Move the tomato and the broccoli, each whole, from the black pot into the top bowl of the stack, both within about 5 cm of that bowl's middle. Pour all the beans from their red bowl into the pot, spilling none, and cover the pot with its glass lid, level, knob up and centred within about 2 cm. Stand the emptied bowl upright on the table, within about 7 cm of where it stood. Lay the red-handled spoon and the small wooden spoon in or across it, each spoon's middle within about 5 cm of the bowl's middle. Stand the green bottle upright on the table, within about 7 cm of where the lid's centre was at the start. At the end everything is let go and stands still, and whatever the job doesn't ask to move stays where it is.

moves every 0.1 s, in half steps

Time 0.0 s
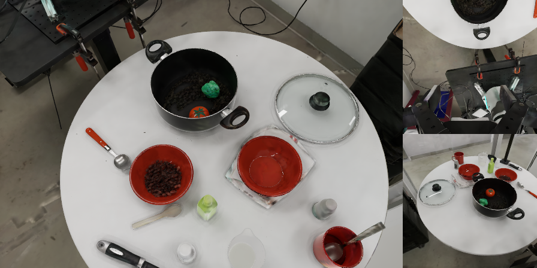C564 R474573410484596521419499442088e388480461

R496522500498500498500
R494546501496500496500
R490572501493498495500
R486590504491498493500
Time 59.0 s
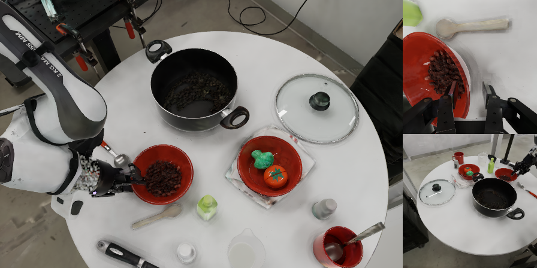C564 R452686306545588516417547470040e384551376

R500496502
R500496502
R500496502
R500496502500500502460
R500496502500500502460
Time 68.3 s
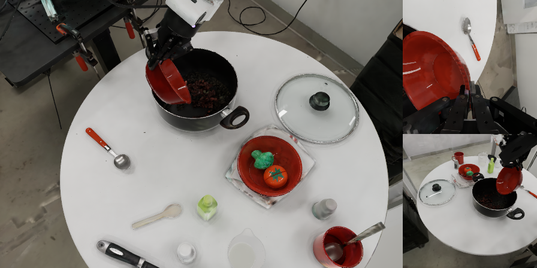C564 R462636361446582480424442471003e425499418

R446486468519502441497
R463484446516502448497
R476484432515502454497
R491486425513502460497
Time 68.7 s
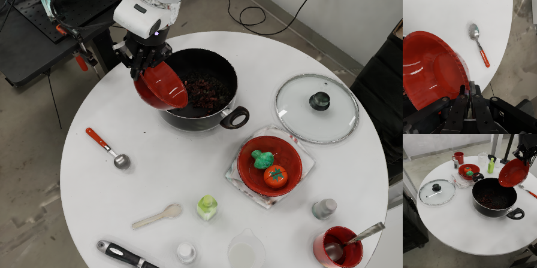C564 R455634351467594488413465467003e413493419

R502492445508502469497
R509496439509502471497
R512498430508502469497
R512500414510502465497
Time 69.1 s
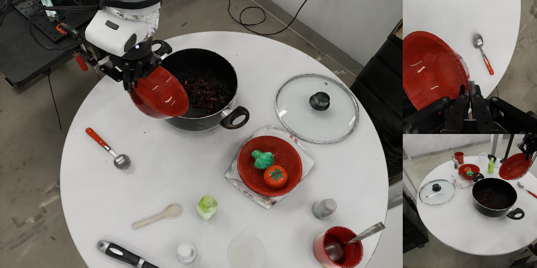C564 R454633342479598493409478465003e409493416

R511504426509504471497
R513526426510504469497
R520544427512504464497
R524556427512504462497
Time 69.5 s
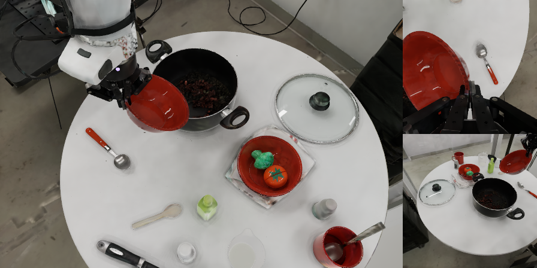C564 R452635332492600499407492464003e405497410

R519570425511504460497
R520582427511504460497
R520588429511504458497
R522568445508504467497
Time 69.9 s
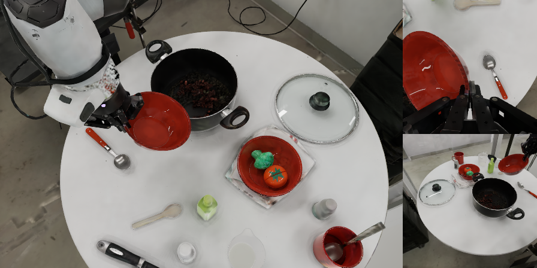C564 R451645324508600505407509464003e400505399

R524568447506506467497
R526570447508506467497
R526578443510506463497
R522566449506506469497
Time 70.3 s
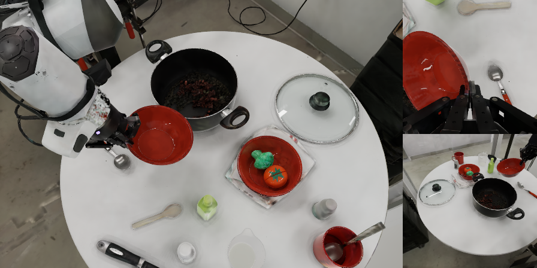C564 R452655319520597510409523464003e395515390

R520572445506508469497
R520576445508508467497
R523582441508508463497
R520566449506508469497
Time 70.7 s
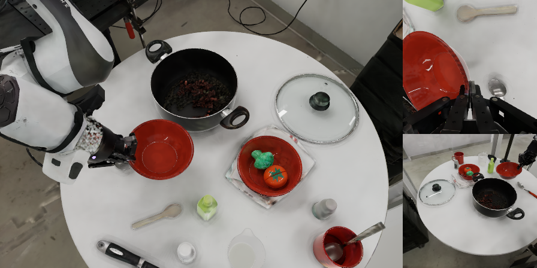C564 R452666314532594514413535466003e389527383

R517566456507508475497
R518560466506508479497
R521552471506506483497
R521546475504506485497
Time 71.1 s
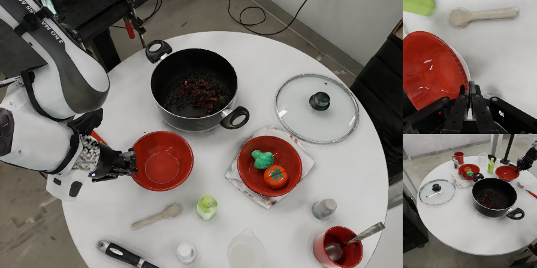C564 R452676311539591516415542467003e386538378

R517538476505506487497
R516524480505506487497
R514518482503506490497
R512514484503508492497
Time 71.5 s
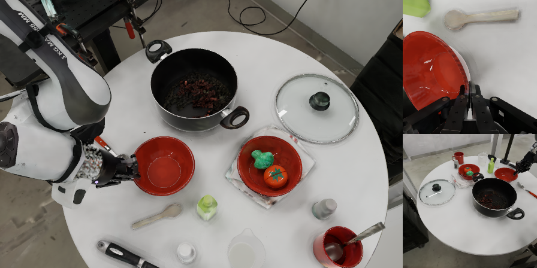C564 R452681310541590516417544467003e386544377

R511514487503508492497
R511516489503508494497
R511518491503506494497
R511518491501506494497
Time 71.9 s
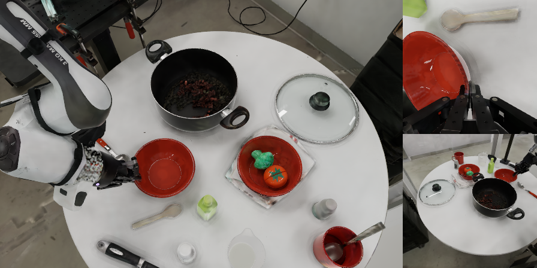C564 R453683309541589517417545467003e386546376

R511512491501506494497
R511506489502506496497
R511504489502506496497
R509502489502506496497
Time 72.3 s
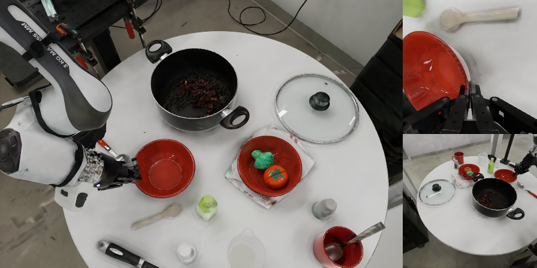C564 R453684309542589517417545467003e385548376

R509502491502506496497
R509502491502506496497
R509502493502506496497
R507502495
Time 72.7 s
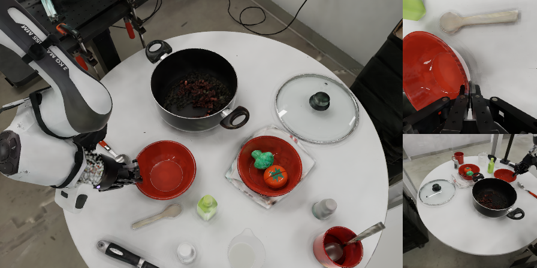C564 R453685308543589516417546469003e386549376

R506500497
hold
hold
hold
hold
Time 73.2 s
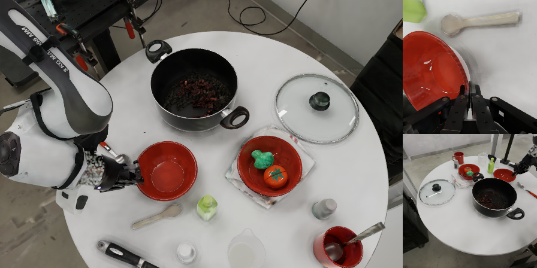C564 R454685308544588516417547470003e386549376

R498498500500500500533
R498498500500500500533
R498498500500500500533
R498498500500500500528
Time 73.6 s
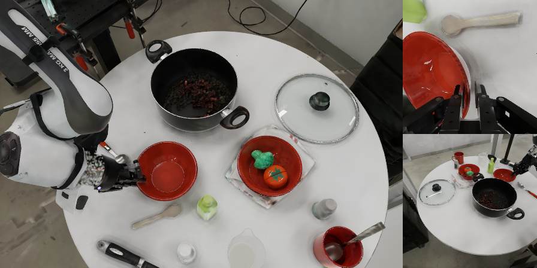C564 R454685308544588516417547470021e386549376

R496500500500500500519
R496500500500500500511
hold
hold
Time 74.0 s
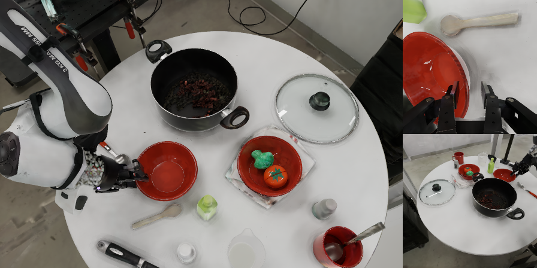C564 R454685308544588516417547470036e385549376

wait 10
R490478499
R479458494
R468440486503514506500
R459428479505528511500
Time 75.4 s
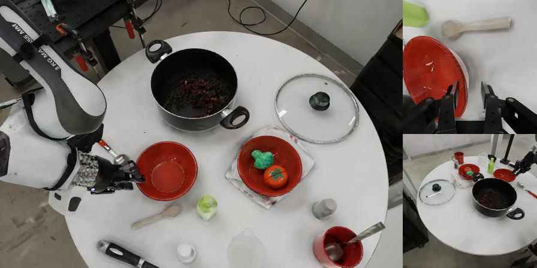C564 R452681305545588514416547472036e384547376

R465442480508542517500
R474460483511548521500
R482482484509552523500
R490498481507556525500
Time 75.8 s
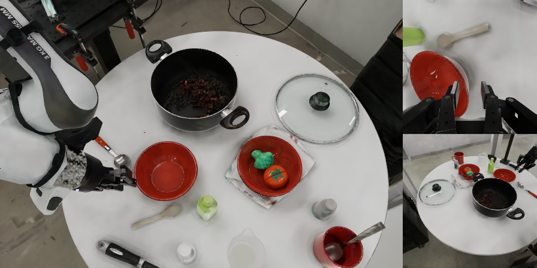C564 R449675302542590510410543494036e386541378

R493506479507558525500
R493506477507558525500
R493504473505558526500
R490500469505558524500
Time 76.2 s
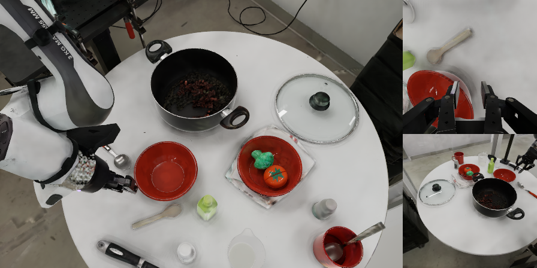C564 R448678300534594505408533521036e394539378

R492498465503558524500
R494498462503558524500
R495500460503558524500
R497502460503558522500
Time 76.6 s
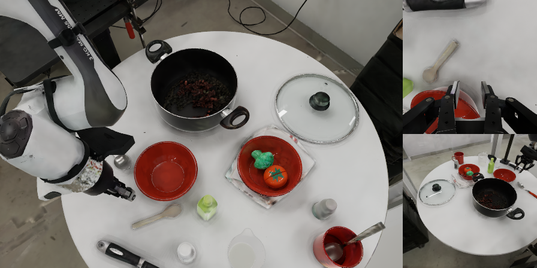C564 R447679297525597501414522546036e403539379

R500504462503558522500
R500506462505556522500
R500510464505556522500
R502514464507556521500
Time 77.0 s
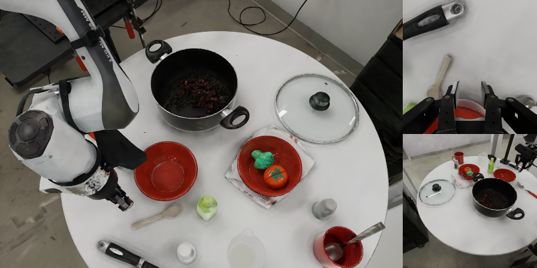C564 R446679294515599498428512569036e412540381

R504518463504554520500
R506518463504550518500
R506516467504542516500
R506516469504540516500
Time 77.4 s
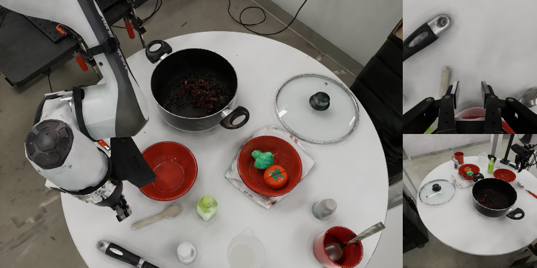C564 R445681292507600500446504584036e418544382

R506516469502540516500
R508514469502538514500
R511512475499526510500
R512508479499516506500
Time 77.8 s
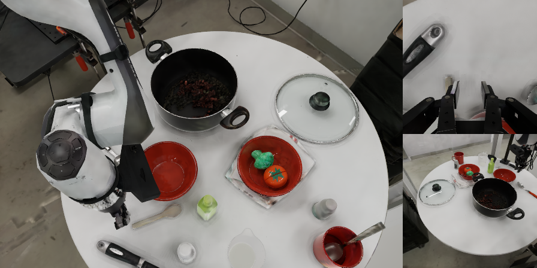C564 R445683290502600501459500591036e421549382

R510504483498508504500
R508502485498506504500
R508500485
R509498487
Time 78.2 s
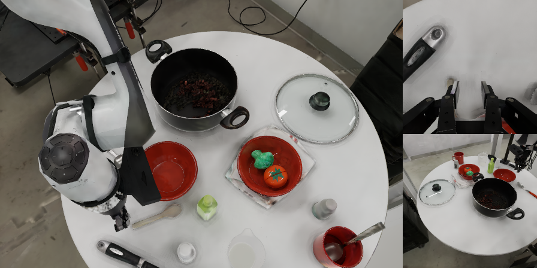C564 R445683289501600501461499592036e421551382

R509500489
R507500493
R504502498
hold
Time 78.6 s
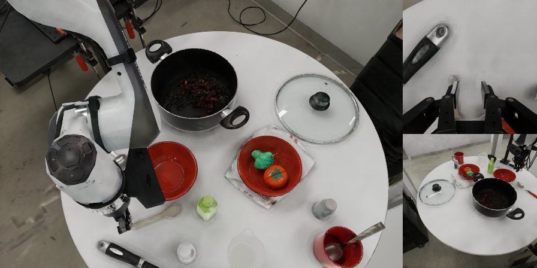C564 R447683288499600500462500592036e423552383

hold
R496498500
hold
hold
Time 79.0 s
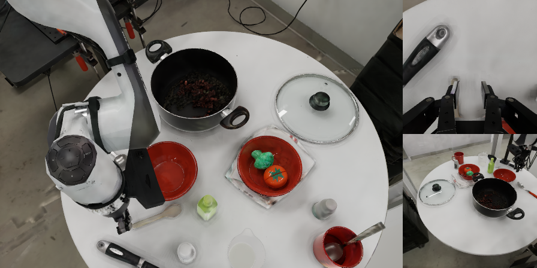C564 R446683287499600500462500593036e422553383

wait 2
R482498482
R468498466
R465498462
R463504458
R467508460
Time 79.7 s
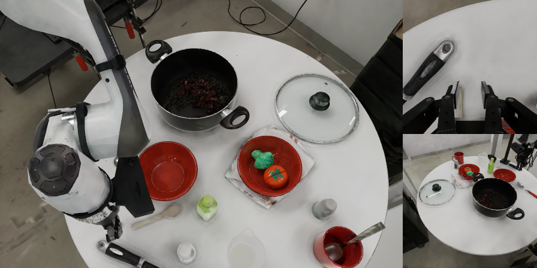C564 R441682283499600501464499593036e420554381

R474510463
R478510466498494498500
R482508470498494498500
R483508474
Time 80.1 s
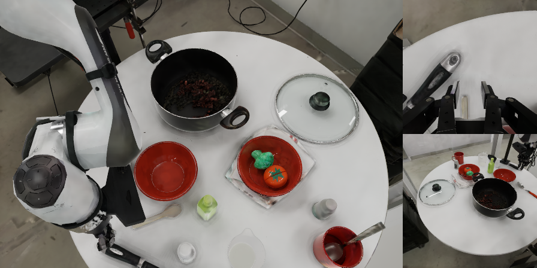C564 R438683279500600500464500593036e417558380

R485506478
R485506478
R485506478
R488506481
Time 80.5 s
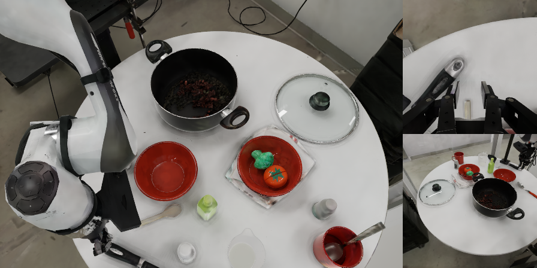C564 R436683277500600500464500593036e416560380

R490506485
R493506489
R495506493
R495506493
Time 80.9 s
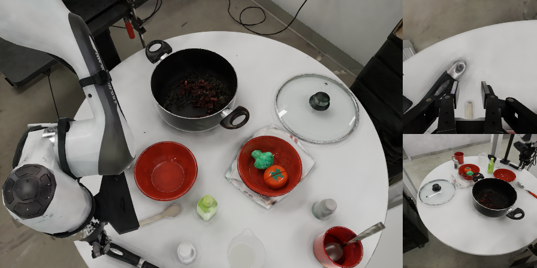C564 R436683276500600500463500593036e415562379

R495504495
R493504495
R496502496
hold
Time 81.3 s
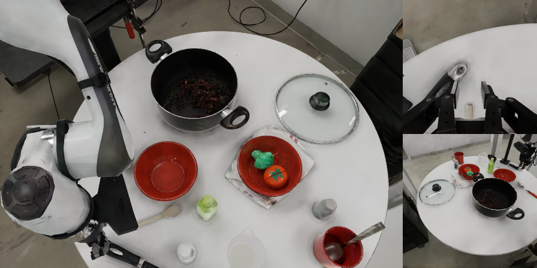C564 R435683275500600500462500592036e415563379

hold
hold
hold
hold
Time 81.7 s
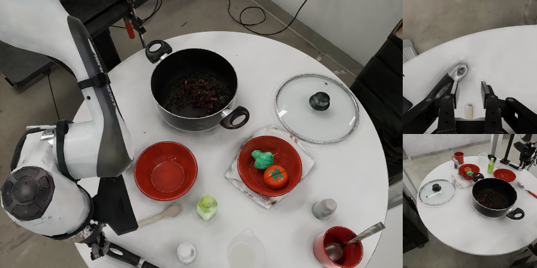C564 R435683275500600500461500592036e415563379

R490500497
R481500494
R475500491
R475500491
R479500490
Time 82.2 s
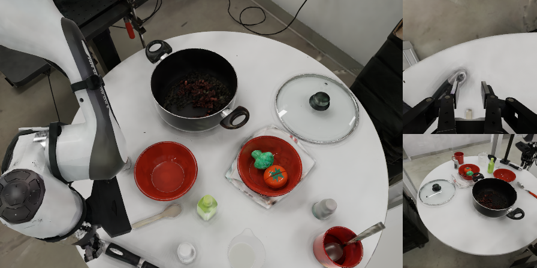C564 R431683274500600500462500592036e413563379

R481502492
R485502492
R485502492
R489502493
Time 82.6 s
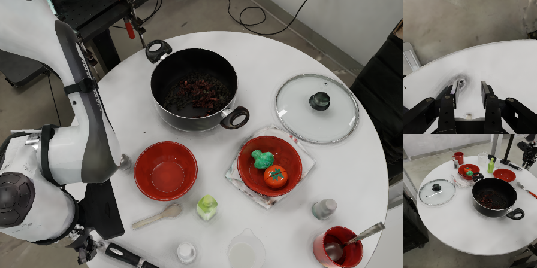C564 R429683273500600500462500592036e412564378

R494502497
hold
hold
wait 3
R521500508500500500494
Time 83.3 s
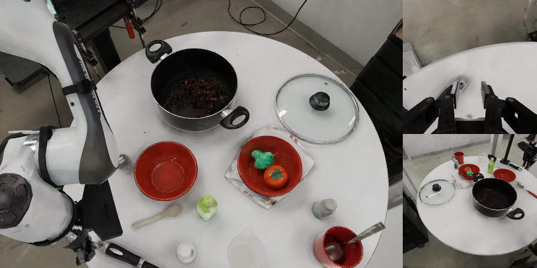C564 R428683273500600500462500592035e412564378

R542500515500500500494
R567498524
R582496533
R585496536
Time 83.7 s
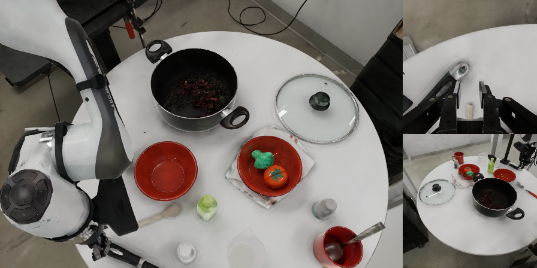C564 R438684275502600501460500592030e415564379

R583494541
R571494538500504504500
R558492533498506504500
R546490529498506504500
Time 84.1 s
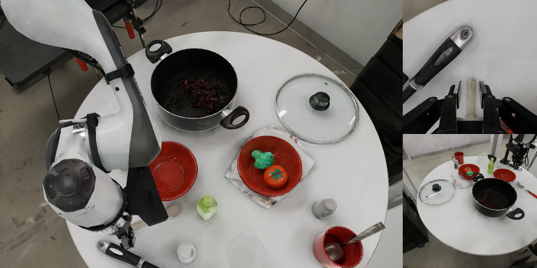C564 R450684280501600501459500591030e420564381

R529490523498506504500
R516496518498506504500
R508502515498506504500
R506508513498506504500
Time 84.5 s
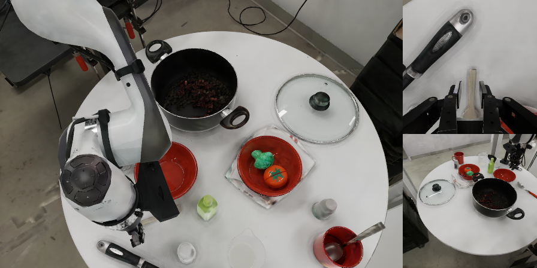C564 R454685281501600501459499591030e422564382

R506510513498506502500
R508514513498506502500
R509516511496506502500
R511518509496506502500
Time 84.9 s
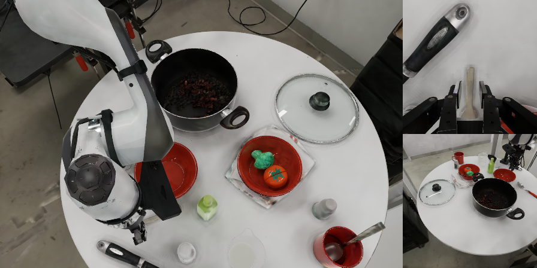C564 R455686283501600502460498592030e422565382

R509514507496504502500
R506510503496504502500
R506504497494504503500
R504502496494506503500
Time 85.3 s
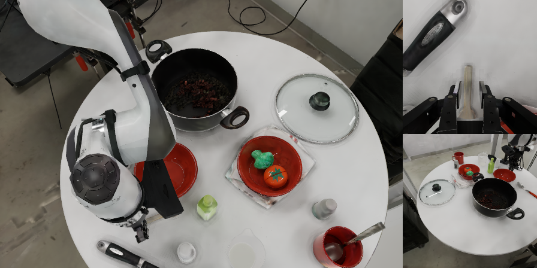C564 R456688284501600503460498591030e423566382

R504500496494506503500
R504502496494504503500
R502502498496504502500
hold
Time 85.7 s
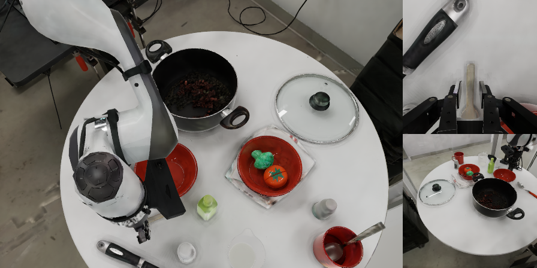C564 R457688284501600501461499592030e423566383

R494502501
R494500501
R494498501
hold
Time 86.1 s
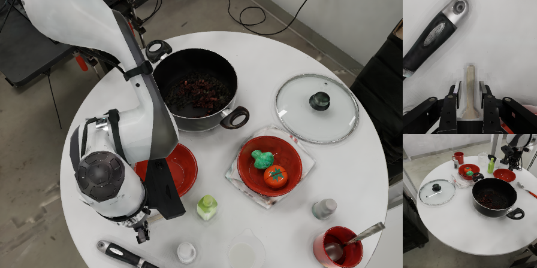C564 R456688283500600500462499592030e424566383

hold
hold
hold
hold
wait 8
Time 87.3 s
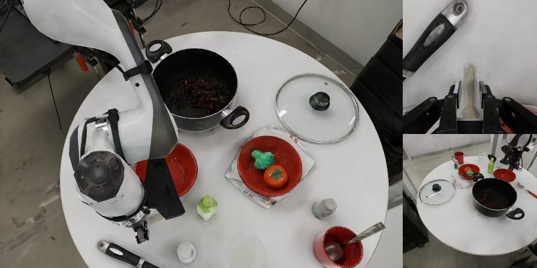C564 R456688283499600500462499592030e424566383

hold
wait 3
R504496502500494498500
R508492503500486498500
R515482506500476498500
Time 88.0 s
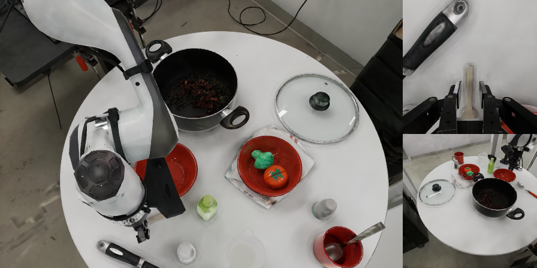C564 R456687284499600501459499591030e424565383

R521476508500466498500
R517486508500470500500
R511498505500478500500
R504512504500484500500
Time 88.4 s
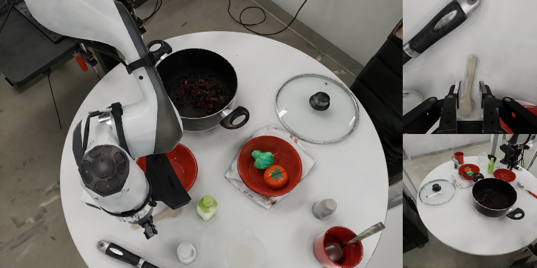C564 R459685285500600501448499586030e425562383

R500520502500486500500
R500522500498488500500
R500520496498490500500
R499516494498492500500
